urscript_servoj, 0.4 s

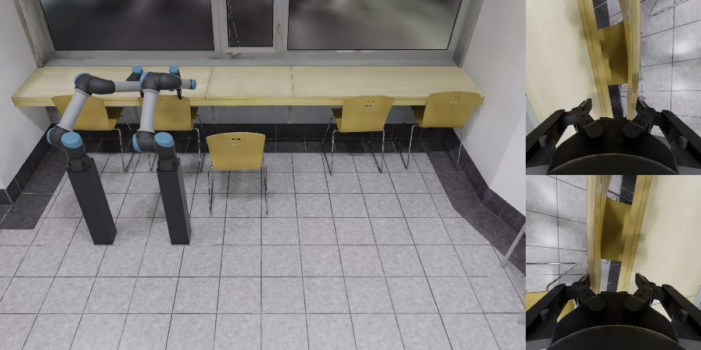R joints -188 -45 75 -140 -87 -105, 831 -268 84, 35 0 -94, 93 14 35, 85. L joints -212 -39 63 -133 -79 70, 832 7 90, 38 0 -92, -91 16 -38, 85. Camera -2283 -935 1819, 77 0 -64, 0 -100 0
servoj([-3.2819, -0.7939, 1.3118, -2.4463, -1.5261, -1.8407]) # right
rq_move(0) # right
servoj([-3.6915, -0.6847, 1.1011, -2.3238, -1.3714, 1.2142]) # left
rq_move(0) # left

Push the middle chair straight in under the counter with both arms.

servoj([-3.2872, -0.8070, 1.2830, -2.4051, -1.5216, -1.8398]) # right
servoj([-3.6898, -0.6932, 1.0684, -2.2874, -1.3759, 1.2107]) # left
